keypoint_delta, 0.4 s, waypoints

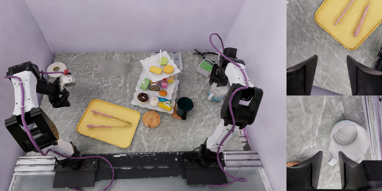R 408 820 588, 13 90 42, 96 -1 -29, 36. L -343 742 437, 57 79 23, 37 0 -93, 60. Camera 941, 1 85 53, 100 -2 0

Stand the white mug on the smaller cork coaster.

R502540510495501502504501500 L500500500502500496498500504
